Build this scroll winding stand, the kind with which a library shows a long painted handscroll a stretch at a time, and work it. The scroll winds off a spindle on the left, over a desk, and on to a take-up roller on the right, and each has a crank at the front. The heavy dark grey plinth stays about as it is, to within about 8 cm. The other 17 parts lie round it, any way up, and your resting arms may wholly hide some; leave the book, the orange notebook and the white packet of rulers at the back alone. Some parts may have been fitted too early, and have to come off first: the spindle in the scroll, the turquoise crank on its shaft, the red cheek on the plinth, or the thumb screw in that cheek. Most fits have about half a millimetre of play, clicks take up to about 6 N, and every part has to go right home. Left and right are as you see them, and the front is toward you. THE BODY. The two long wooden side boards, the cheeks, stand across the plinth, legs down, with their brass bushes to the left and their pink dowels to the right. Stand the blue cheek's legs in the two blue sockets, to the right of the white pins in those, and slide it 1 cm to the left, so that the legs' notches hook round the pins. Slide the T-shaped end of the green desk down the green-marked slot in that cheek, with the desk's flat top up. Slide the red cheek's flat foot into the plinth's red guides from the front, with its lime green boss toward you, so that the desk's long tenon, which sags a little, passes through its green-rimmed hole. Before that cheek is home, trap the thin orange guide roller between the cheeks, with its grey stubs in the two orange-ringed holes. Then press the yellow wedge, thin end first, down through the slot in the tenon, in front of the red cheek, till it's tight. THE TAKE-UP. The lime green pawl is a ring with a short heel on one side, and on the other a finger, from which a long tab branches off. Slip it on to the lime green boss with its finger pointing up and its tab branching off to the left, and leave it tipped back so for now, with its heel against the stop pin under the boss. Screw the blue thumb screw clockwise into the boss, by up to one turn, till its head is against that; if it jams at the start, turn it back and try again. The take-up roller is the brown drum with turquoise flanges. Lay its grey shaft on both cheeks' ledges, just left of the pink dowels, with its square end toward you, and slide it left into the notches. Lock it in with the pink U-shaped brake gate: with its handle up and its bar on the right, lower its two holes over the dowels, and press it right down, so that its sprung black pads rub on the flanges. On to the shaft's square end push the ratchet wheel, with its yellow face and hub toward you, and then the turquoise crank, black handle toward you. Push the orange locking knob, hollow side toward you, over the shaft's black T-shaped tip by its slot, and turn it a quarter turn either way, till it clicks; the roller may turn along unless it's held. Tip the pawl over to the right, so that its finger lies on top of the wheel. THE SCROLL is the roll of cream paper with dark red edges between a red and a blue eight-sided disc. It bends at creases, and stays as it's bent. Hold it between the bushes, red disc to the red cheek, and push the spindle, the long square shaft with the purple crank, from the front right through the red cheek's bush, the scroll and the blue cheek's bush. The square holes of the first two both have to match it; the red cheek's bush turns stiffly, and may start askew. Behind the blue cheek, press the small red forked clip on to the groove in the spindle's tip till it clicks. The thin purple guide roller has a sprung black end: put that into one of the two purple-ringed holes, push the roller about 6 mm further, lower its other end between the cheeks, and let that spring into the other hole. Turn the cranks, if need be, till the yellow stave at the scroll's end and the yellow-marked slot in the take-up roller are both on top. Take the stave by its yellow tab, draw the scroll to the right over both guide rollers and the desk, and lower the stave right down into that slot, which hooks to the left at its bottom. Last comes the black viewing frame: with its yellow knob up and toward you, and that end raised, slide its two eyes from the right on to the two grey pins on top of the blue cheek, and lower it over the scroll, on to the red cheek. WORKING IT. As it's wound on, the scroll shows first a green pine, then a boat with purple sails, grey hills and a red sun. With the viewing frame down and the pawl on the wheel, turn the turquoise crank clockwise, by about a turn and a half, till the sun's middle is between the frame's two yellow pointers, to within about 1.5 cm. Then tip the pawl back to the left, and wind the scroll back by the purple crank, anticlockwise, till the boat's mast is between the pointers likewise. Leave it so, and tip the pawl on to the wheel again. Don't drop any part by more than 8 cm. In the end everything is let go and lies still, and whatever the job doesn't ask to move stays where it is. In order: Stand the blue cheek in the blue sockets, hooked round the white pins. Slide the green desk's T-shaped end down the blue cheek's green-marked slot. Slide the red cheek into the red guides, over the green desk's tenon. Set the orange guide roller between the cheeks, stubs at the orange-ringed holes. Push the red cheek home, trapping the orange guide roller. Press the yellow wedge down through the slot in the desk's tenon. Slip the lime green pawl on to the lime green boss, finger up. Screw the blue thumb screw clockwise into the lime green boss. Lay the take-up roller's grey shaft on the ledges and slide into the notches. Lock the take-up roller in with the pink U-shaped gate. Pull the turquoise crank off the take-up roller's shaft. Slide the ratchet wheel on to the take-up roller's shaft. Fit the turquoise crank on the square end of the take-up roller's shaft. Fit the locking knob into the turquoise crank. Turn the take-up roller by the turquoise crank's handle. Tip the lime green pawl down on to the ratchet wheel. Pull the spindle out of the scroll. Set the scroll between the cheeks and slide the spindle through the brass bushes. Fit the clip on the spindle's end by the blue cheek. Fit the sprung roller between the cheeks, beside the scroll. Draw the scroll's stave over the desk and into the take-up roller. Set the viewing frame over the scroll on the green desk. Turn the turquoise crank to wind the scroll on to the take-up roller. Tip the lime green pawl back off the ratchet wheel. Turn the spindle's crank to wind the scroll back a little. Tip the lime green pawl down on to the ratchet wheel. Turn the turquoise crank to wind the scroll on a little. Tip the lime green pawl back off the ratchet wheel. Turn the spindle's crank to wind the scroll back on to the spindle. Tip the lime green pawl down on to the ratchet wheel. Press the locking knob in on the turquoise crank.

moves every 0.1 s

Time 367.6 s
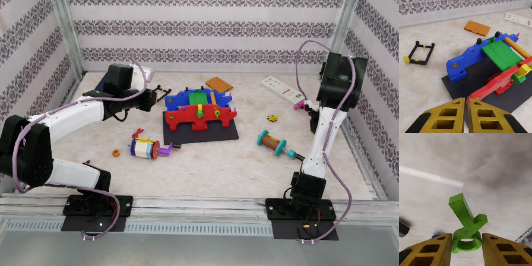C544 R605693449505598479596501526025 L459657459545547576588492453000

R464476510521501501490 L500496485509527497500
R466482509520502501490 L499497486509524497500
R465479514523502501490 L498497485509525496500
R463478516525503501490 L498498483510526496500
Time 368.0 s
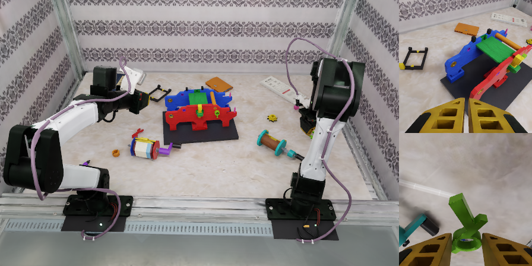C544 R594688448504600494596498529025 L454658458556543571580493441000

R467480516523503501490 L498498484509524496500
R465479517525503501490 L497499482510526496500
R463479518526503502490 L496500481510528496500
R467482517524503502490 L496503482508525496500
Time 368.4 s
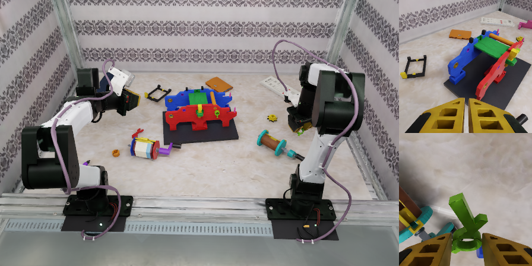C544 R582684448503599512595493530025 L447657457565537566572498430000

R465480519526504503490 L496506480506526496500
R464480521528504503490 L495504477507528495500
R468482519525504503490 L495501480506524495500
R467481520527504502490 L503495482506520494500
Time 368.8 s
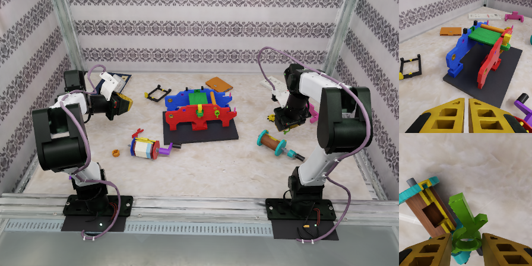C544 R570682448500596529595491531025 L441661456574536556560502420000

R465480523529505502490 L512492481505515493500
R471482521526505502490 L512492484502511493500
R470480523528506503490 L509493488500508493500
R468479526531507503490 L508493489500507493500
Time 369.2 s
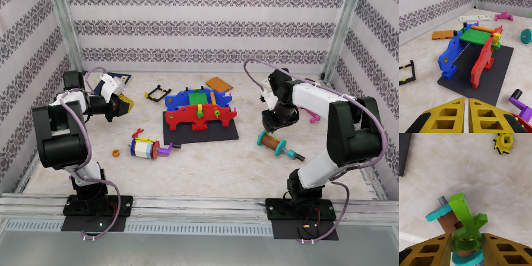C544 R559682449498590544594486532025 L443661454578534552554504416000

R472481524528506503490 L507493491500506493500
R469479525530507504490 L506493493500505493500
R467477527532508505490 L504494495499504495500
R470477525530507506490 L503496496499503496500
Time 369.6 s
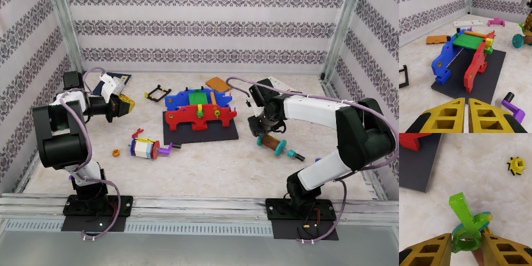C544 R548684449497582558592480533025 L444659452582530549551502414000

R468477525531507507490 L502498498
R466476527533509509490
R468478524530508508490
R465480524531507509490
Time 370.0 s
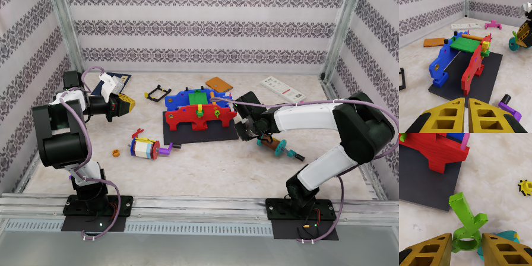C544 R538685451496570572592474530025 L444658452583529548550501413000

R463478525533508510490 L499502500
R470477522528507510490 L499502500
R468475520528507512490
R468473521529507514490
